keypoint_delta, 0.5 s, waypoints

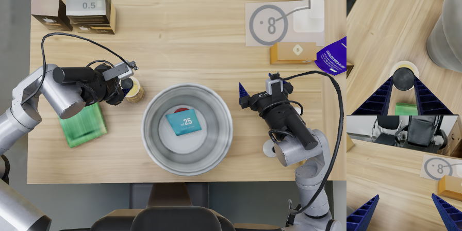R 292 904 167, -25 57 78, 95 0 30, 103. L -133 884 151, 47 86 22, 43 0 -90, 40. Camera 1111, 2 100 5, 100 -2 0

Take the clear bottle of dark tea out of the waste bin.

L501500501493500515508500483
